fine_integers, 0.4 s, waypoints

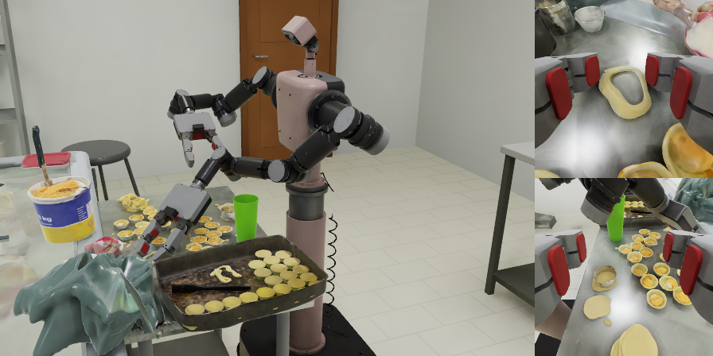R 370 -61 202, -2 91 -41, 100 1 -3, 105. L 646 266 19, 68 43 -60, 51 -86 -3, 57. Base. Camera 818 1848 845, -31 -88 -34, -94 34 0
37015,-6116,20153,-15101,-15004,-9504,10540,64617,26597,1917,-25053,-6726,-12416,5741,0,0,0

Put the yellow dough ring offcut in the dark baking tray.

37028,-6140,20145,-15103,-15002,-9510,10556,64161,26665,3957,-25135,-6672,-12172,5755,-2,3,0
